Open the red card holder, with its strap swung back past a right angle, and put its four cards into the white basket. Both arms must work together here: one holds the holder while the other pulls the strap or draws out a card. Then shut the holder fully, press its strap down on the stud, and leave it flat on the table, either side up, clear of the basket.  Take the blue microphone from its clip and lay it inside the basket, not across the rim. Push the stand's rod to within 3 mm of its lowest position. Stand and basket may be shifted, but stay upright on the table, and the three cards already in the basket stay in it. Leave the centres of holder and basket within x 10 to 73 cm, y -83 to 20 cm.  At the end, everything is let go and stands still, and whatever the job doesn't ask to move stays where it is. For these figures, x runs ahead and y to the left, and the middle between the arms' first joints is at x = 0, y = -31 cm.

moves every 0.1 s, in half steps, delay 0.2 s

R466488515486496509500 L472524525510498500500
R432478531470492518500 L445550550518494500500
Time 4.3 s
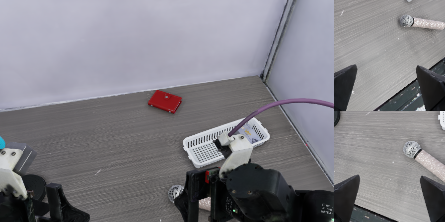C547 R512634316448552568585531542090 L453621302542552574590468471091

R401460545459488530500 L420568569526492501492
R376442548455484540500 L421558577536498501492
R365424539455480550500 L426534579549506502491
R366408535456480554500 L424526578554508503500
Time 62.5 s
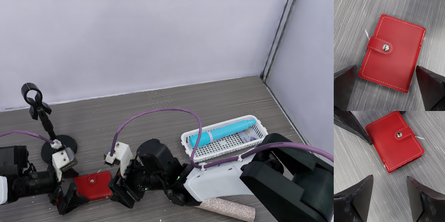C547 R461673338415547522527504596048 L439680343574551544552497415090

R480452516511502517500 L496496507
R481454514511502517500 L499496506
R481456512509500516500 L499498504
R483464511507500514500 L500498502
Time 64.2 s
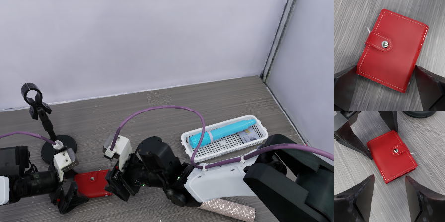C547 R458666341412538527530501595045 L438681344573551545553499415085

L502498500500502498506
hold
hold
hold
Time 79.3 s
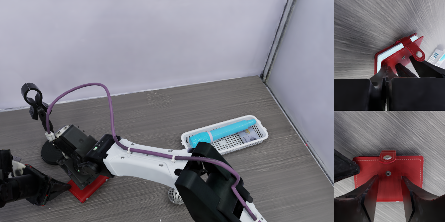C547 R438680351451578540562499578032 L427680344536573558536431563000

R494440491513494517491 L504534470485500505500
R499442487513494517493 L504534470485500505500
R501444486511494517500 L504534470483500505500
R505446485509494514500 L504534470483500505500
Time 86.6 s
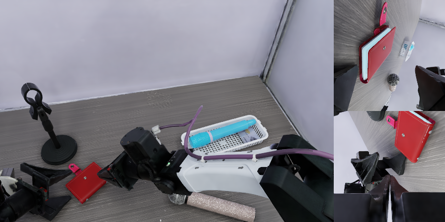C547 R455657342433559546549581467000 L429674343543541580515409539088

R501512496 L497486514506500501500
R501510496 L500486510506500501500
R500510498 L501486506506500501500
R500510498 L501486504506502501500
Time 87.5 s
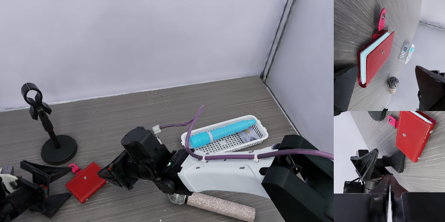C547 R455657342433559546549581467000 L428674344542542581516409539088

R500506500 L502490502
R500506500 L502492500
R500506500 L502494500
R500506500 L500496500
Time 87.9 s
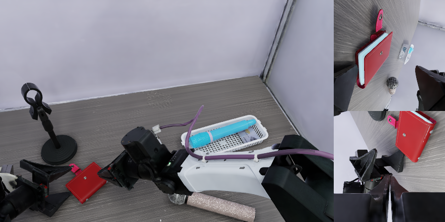C547 R455657342433559546549581467000 L428673345542541581516409537088

R498506500
R498504500
hold
hold
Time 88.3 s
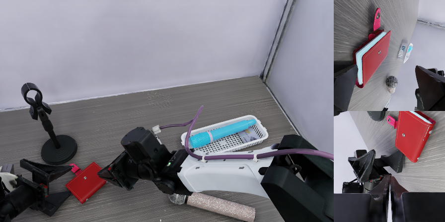C547 R455658342433559545549581467000 L429672345543540581516408537088

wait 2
L504498503500502502500
L505496505502504502500
L507496508
L509498506502506502500
L510502502500506502500
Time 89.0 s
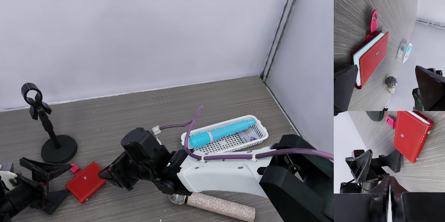C547 R455658342434559545549580467000 L428671346543539582516408535088

L511504498500506502500
L509508496
L508510493
L508512493
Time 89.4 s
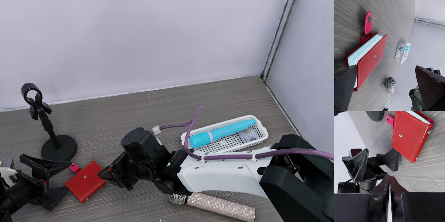C547 R455658342434559545549580467000 L429670347543537582517407533088

L508512493
L508510493
L507510495
L505510495
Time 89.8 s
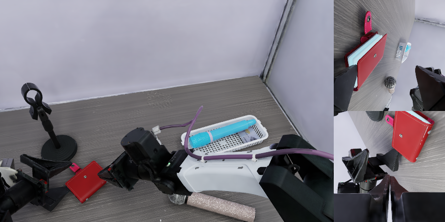C547 R455658342434559545549580467000 L429670347544537582518407533088

L501510496
L498508498
L498506498
L498504500
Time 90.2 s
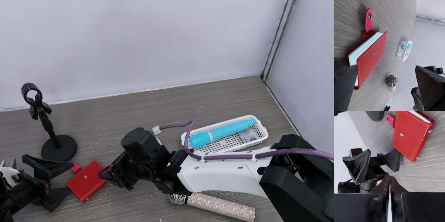C547 R455658342434559545549580467000 L430670347545538581518407533088

hold
hold
L498500502500498500485
L498500502500498500485
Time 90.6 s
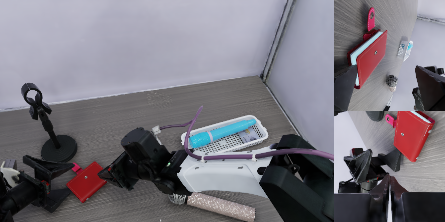C547 R455658342434559545549580467000 L430671346545538581518408534088

L498500502500498500489
hold
hold
hold
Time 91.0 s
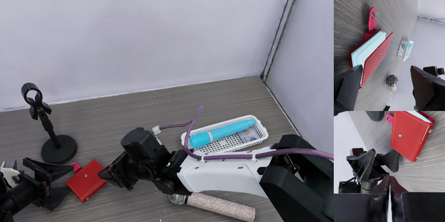C547 R455658342434559545549580467000 L430671346545538581518408534074

L498500502500498500484
L498500502500498500484
L498500502500498500489
hold
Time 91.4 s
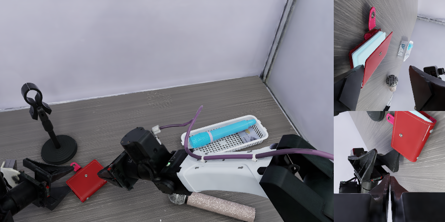C547 R455658342433559545549581467000 L430671346545538581518408534064

hold
hold
L502496498500500500490
L505492497500500500490
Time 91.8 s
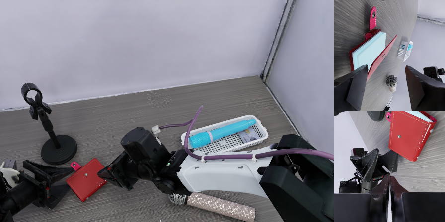C547 R455658342433559545549581467000 L430671346545539581518408534058

R500500500 L512482492500500500493
R500500502 L519472486
R495500503500502500500 L527462479
R491502504498504500500 L532458474
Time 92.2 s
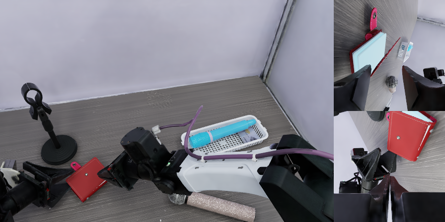C547 R455658342433559545549581467000 L430671347544539581518408535049

R489504506 L533464468
R488508510498508500500 L534476466
R491516506496508497500 L525488470
R491518506496508497500 L522494472
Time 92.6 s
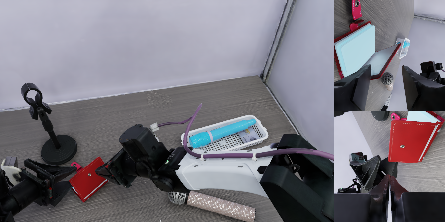C547 R453656343433558546548581468000 L434665345544537582519407532049

R491516506496510497500 L519498475
R492512509496510499500 L520498472
R494512507496510499500 L517496477
R496512507496510497500 L515494479
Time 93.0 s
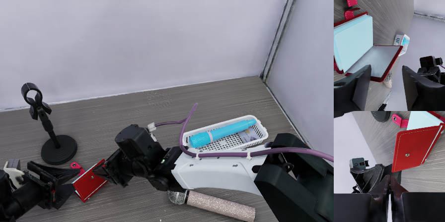C547 R452657344433558546548581467000 L437664342544538581518408533049

R494514507498510498500 L515496479
R494514507498510498500 L517498477
R492516507496510497500 L517496475
R494514507496508499500 L514496481
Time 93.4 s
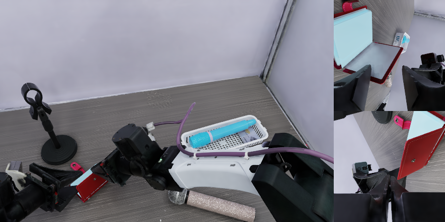C547 R450656344434558547548581467000 L439664340544538581518408534049

R498512508496508499500 L509496486
R501514504498508500500 L504496489
R503514505498508500500 L504496489
R503514505498508500500 L504496489
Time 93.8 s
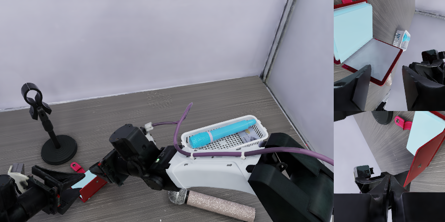C547 R449657345435558548548581466000 L441664339544539581518408534049

R502514502498506500500 L504496489
R502514502498506498500 L504496491
R502512500 L501498494
R502506500 L501502496
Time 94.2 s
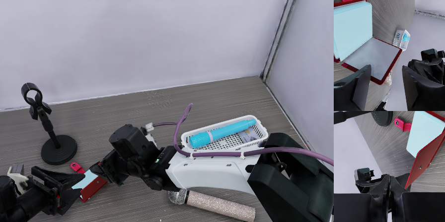C547 R450657345436559549547581465000 L441663338544538581518408534049

L501506496
L501504496
hold
hold
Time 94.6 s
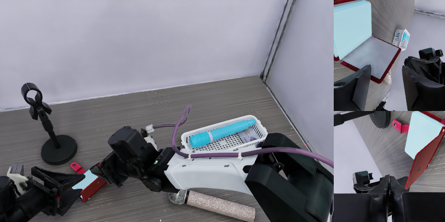C547 R450658345437559550547581464000 L441663338544539581518408534049

hold
hold
R500514500 L480494496
R500528500 L461488490
R500540498 L451484488501508504500
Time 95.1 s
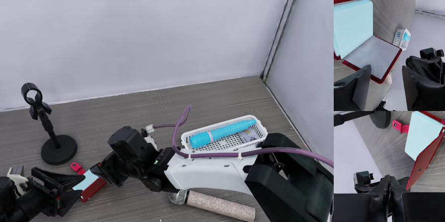C547 R450658345437559550547581464000 L441663337544539581518408535049

R505552497 L449484489502514509500
R515554489 L470492496502534521505
R520546484 L489494504504550529505
R523534478 L502498509506562540506
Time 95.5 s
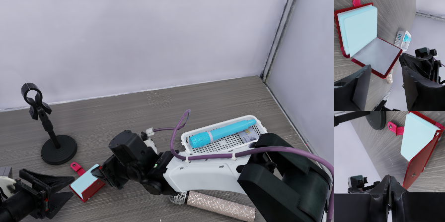C547 R450663345437560550547580463000 L434662336544541580520409536049

R528530475 L509516504503570544500
R528526473 L511532496496572546505
R530520474 L514538491494574548500
R523508478507496504500 L515536489496576548506
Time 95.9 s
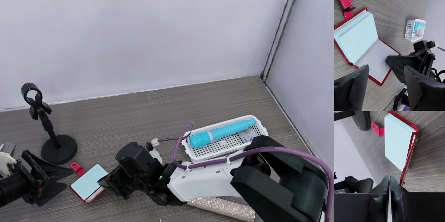C547 R454671342438562549549579462000 L433659340554547570545414523056

R519498479509494504500 L519534486496578548500
R512492482519486496500 L515534485496578550505
R508488483525478489500 L509536486493574552500
R508490481530472482500 L505536487495574552505
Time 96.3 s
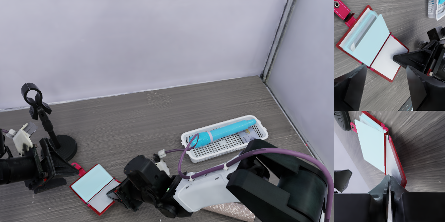C547 R459678337440564548552577462000 L435661342561561551569428503062

R510494482533468478500 L501536486493572554500
R516502481528474481500 L497536485493572554505
R520508482524478485500 L495534487493572554500
R520512484516486491500 L492532488493572554506
